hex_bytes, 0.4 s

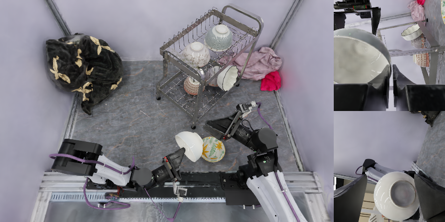R 134 667 321, -82 -11 56, 3 97 24, 78. L 40 762 248, 88 -3 46, -6 98 18, 4. Camera 954, -3 87 50, 100 3 0

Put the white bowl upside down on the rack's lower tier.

7A17BC7D080E7DD8941C48018087FF80180480EFFF
